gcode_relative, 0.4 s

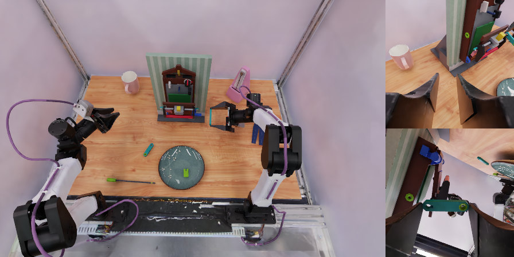R 389 -153 149, 24 82 -52, -91 1 -41, 74. L 333 252 255, 80 -60 4, -60 -80 0, 29. Camera -120 -49 917, 50 -1 -86, 1 -100 2

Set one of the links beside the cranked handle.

T1 G91 G1 X0.9 Y11.7 Z0.3 A0.6 B-0.2 C0.1 S33.2
T2 G91 G1 X0.0 Y0.0 Z0.0 A0.0 B0.0 C0.0 S28.9
